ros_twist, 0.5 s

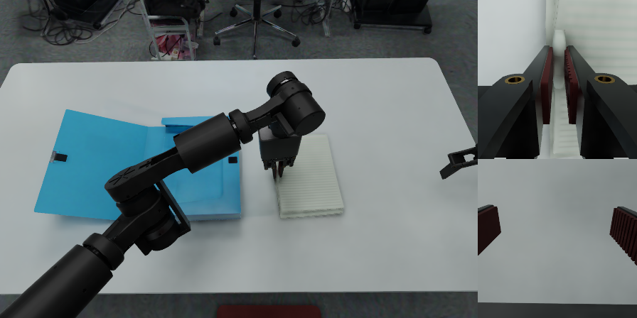R 447 -443 104, 0 0 -100, -1 -100 0, 86. L 495 13 25, 0 -8 -100, 10 -99 8, 9. Camera 135 113 773, 48 1 -88, 0 -100 -1

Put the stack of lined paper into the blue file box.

right_twist: {linear: {x: 0.000, y: -0.001, z: 0.001}, angular: {x: 0.00, y: 0.00, z: 0.00}}
right_gripper: {position: 0.086}
left_twist: {linear: {x: 0.000, y: 0.009, z: 0.119}, angular: {x: -0.07, y: -0.01, z: -0.07}}
left_gripper: {position: 0.000}
